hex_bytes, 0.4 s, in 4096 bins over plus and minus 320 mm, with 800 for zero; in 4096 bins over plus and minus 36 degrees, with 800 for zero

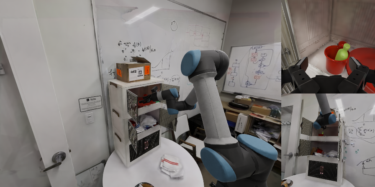R 6 345 911, -86 33 38, 38 -5 92, 85. Camera 1016, 0 30 95, 100 1 0

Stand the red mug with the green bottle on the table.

73089E8BD79C6F78F4008
